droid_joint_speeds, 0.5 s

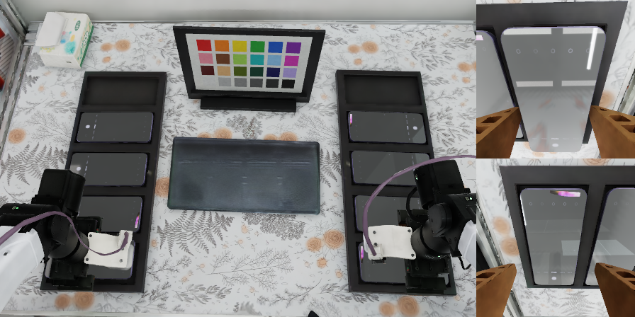R joints 4 70 40 -60 0 -86, 172 -295 66, -1 0 -100, 100 -2 -1, 88. L joints -3 67 34 -55 -2 87, 164 296 47, 3 0 -100, -100 -1 -3, 75. Camera -6 -3 863, 42 3 -91, 2 -100 -2

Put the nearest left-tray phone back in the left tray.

[0.00, 0.00, 0.00, 0.00, 0.00, 0.00, 0.10, 0.00, 0.00, -0.01, 0.00, 0.00, 0.00, 0.36]
